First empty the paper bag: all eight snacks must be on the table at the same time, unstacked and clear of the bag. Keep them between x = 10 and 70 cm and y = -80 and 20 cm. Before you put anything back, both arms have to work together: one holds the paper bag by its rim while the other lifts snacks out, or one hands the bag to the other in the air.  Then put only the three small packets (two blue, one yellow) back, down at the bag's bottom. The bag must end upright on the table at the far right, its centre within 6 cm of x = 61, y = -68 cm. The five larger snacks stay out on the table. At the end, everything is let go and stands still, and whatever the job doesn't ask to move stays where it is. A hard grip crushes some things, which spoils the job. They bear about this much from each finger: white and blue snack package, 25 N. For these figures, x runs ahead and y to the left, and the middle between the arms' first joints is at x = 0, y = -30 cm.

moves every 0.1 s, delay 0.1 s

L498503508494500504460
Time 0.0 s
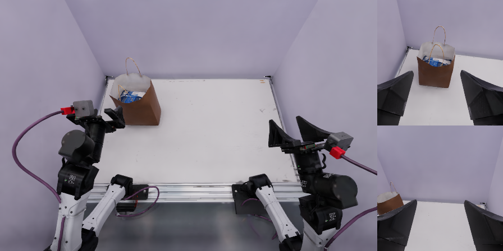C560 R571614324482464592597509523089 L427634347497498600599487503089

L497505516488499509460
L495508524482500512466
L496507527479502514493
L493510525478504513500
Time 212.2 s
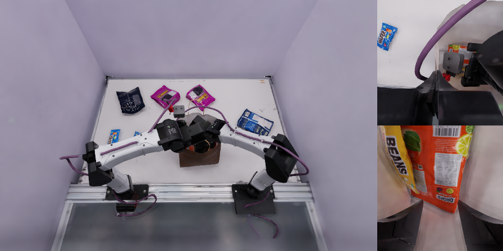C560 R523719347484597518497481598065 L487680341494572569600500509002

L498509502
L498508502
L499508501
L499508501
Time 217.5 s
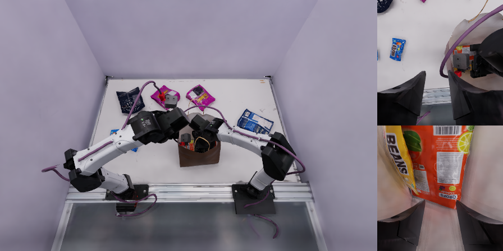C560 R523718348486598514496485599051 L478668345507572569599501489044

R502466491489498498500 L491477504500528500500
R505469485487497498500 L493478504500528500500
R504466486487497500500 L491475505500527498500
R499460489489497503500 L488470505502527496500
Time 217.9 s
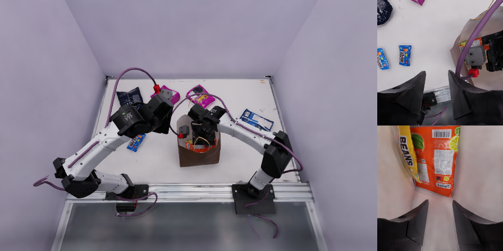C560 R521705348484598507494492600045 L471665349516576563596503472044

R496460489491497505500 L490464504503529495500
R495461488492496506500 L490462503504529494500
R495460488492496510500 L489463502504530495500
R497459490493496513500 L488467501503531497500
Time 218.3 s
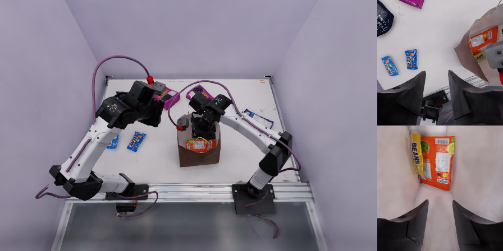C560 R518691348475597502492496600045 L464660354526577558591500459044

R499462491493497513500 L491472500502530498500
R500461491494499517500 L500479496502525498500
R501458490495500520500 L507484491502521497500
R501466490496501517500 L511486488503516497500
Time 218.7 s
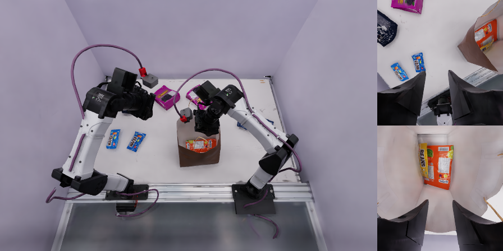C560 R518679348463593498492499600045 L458656358534578552584499445044

R503463491499505519500 L510484489504513496500
R504461490500510520500 L510483492505510496500
R505460492501515521500 L509483493505509496500
R506460496501520522500 L507485494505507496500
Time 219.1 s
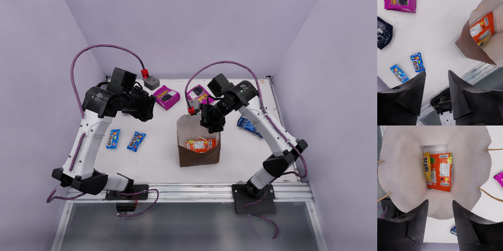C560 R520670347449586499498500600045 L459656356539578548579498439044

R504470498500523519500 L504490496503505498500
R502480500499525515500 L502495496502503499500
R501491502498527510500 L501496497
R501498505498529507500 L500498498
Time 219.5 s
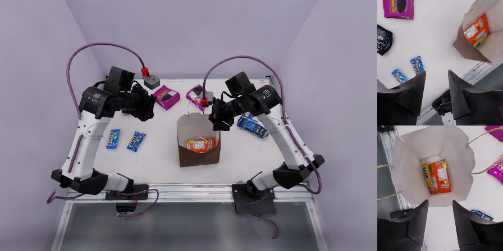C560 R523661346438577513519499598045 L461653355543576548576498435044

R503502508499531504500
R504503510500532502500
R503502510501532501500
R504503510502533501500 L500502501
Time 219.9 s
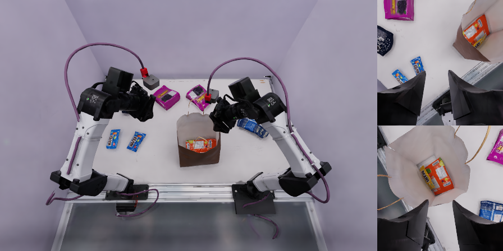C560 R526662346442577526543502590045 L460652355544575549576499435044

R505504510502534501500 L500502502
R506504510502535501500 L500502502
R507502511503535501500 L500502502
R507502511503535501500 L500502502
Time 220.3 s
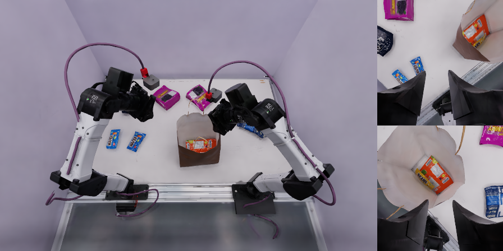C560 R527664346453579540565501576045 L461652354544575549576499435044

R508503511503535501500 L500502502
R509503510503535501500 L500502502
R510504509503536501500 L500502502
R512506508502536500500 L500502502
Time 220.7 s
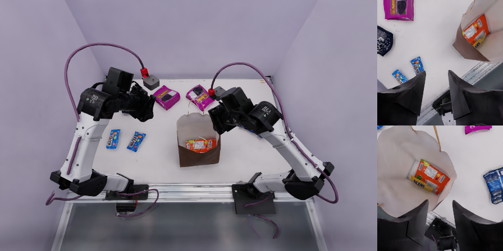C560 R529664348467579552584500555045 L461652354544575549576499435044

R512508508501536499500
R512509508501535498500
R509506508502527499500
R506500507504519500500
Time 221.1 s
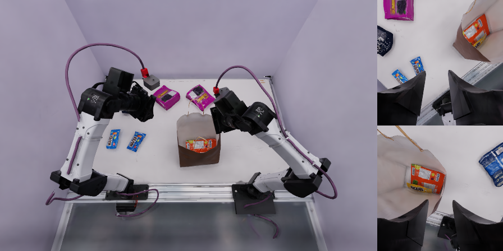C560 R532667349484581557596498529045 L461652355544575549576499435044

R504496506505512501500
R502494505505508501500
R500495505505505501500
R499495504505504501500
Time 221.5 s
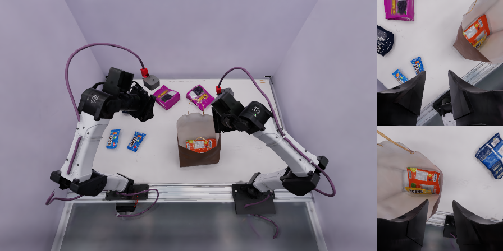C560 R534668349491581558598497519045 L460652355543575549576499435044

R499496504504503501500
R499496504503502501500
R499497503
R499497503
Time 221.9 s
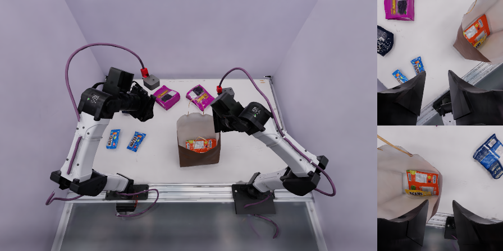C560 R534667350493579561599497516045 L460652355543575549576499435044

R498498502
R498499501
hold
hold
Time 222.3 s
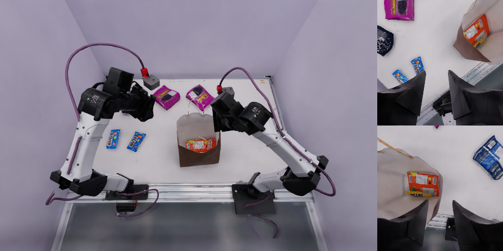C560 R533667350492578562599497516045 L460652355543575549576499435044

hold
hold
R499509500493502498500
R498518500486505497500
R497527501480507496500
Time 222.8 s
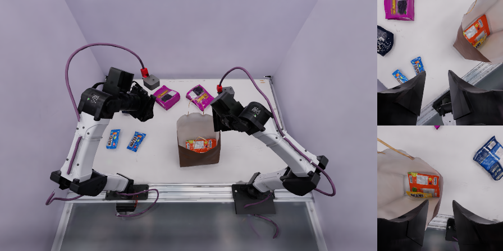C560 R533667351492578562599498516045 L460652355543575549576499435044

R499536498475508495500
R502530494479507496500
R503525491481505497500
R504519490483504499500
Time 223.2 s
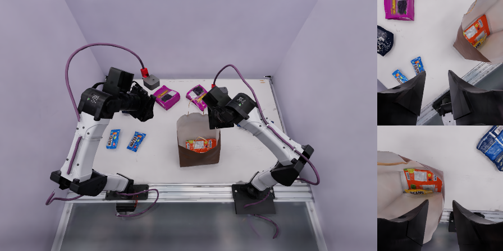C560 R531674353500588548599495510045 L461652355543575549576499435044

R505519492483504499500
R505517493485503498500
R504516492486502498500
R503514492488502498500
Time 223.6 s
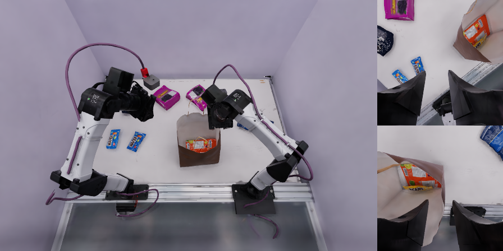C560 R531678353502592539600495508045 L461652355543575549576499435044

R504513492488502499500
R505514493487502498500
R505515493487502498500
R505513493488501498500
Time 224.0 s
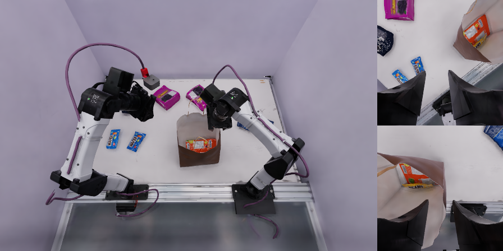C560 R531681353503594533600495507045 L461652355543575549576499435044

R505510492490501498500
R505507492492500499500
R505505492493500499460
R505505493493500499460
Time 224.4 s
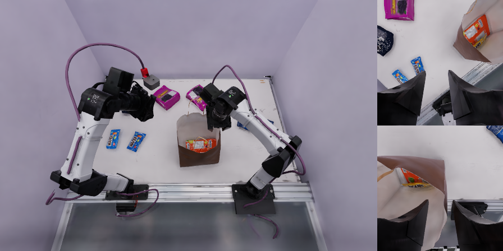C560 R531683353503595530600495506039 L461652355543575549576499435044

R506505493493500498468
R503505494494501499500
R501505494495500499500
R500505495496500500500
